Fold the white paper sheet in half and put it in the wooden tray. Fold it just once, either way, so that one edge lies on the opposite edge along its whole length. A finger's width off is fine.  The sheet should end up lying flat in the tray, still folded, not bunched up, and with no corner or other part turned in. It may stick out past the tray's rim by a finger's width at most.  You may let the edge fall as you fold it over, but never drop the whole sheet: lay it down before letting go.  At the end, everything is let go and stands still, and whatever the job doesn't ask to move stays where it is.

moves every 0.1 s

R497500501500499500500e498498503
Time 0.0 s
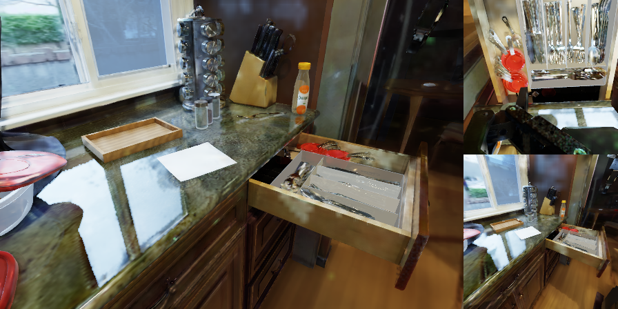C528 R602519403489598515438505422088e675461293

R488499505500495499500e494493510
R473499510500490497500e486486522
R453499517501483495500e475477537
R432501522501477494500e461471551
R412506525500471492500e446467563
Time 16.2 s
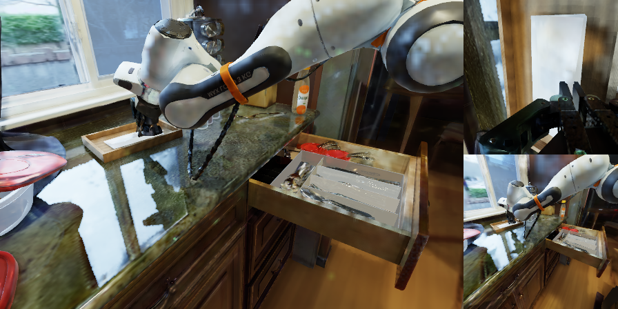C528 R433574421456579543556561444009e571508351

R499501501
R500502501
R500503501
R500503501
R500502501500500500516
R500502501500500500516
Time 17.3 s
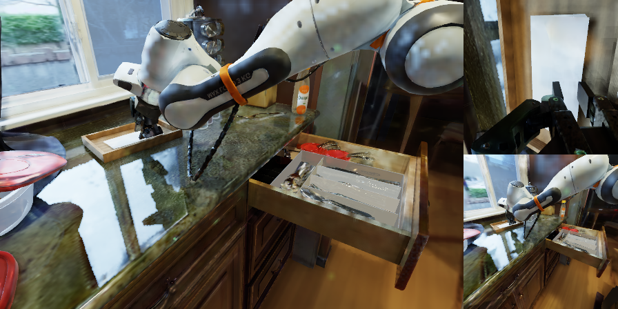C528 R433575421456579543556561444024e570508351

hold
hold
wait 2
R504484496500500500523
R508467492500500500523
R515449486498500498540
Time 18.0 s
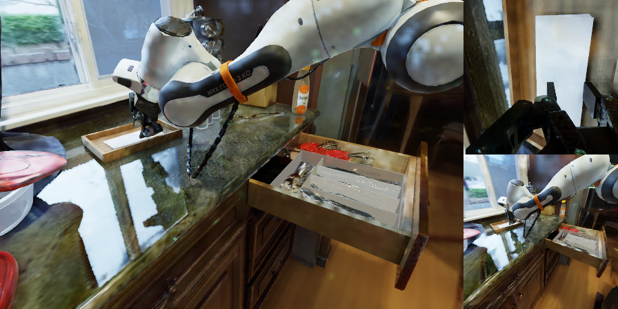C528 R433571422455578543555562445040e571506351

R523437479496500495534
R533432469491499489540
R539432460486498484535
R532453464487497487526
R521473472490497492517
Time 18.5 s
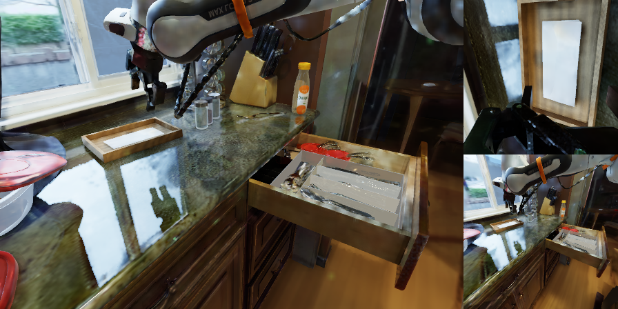C528 R441547415466586538560551439084e576493349

R511493483494497497508
R506507490495497498500
R504509491496497499500
R503506491496497499500
R502502492497497500500
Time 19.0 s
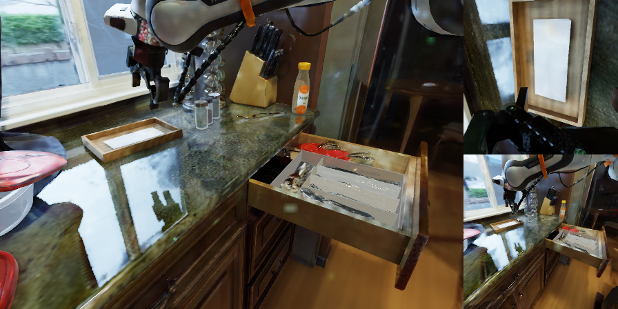C528 R443548413467588534563547438088e577491348

R502499494
R502497497
R502496498
R501496499
R500498500
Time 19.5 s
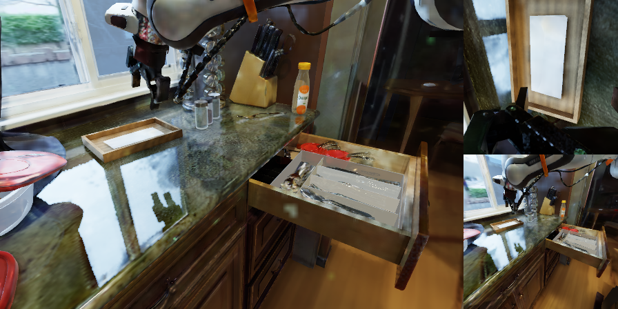C528 R443547412467589532564546438088e577490348

hold
hold
hold
hold
hold
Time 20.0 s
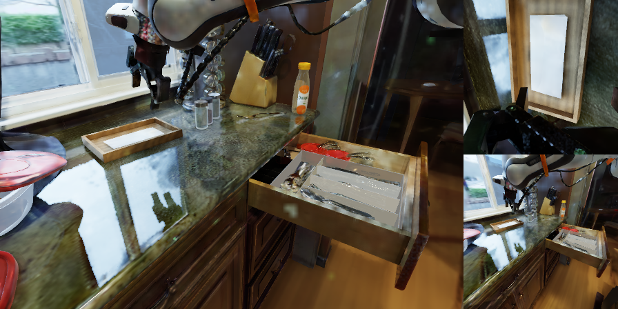C528 R444547412466588532564547438088e578489348

hold
hold
hold
hold
hold
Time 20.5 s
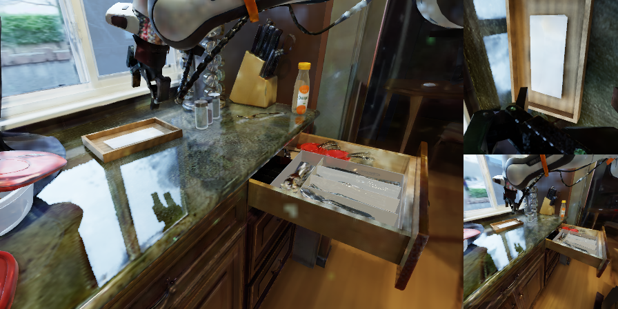C528 R444547412466588532564547438088e578489348

hold
hold
hold
hold
hold
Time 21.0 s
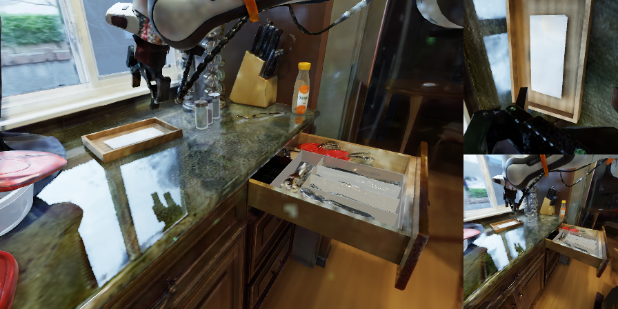C528 R444547412466588532564547438088e578489348

done
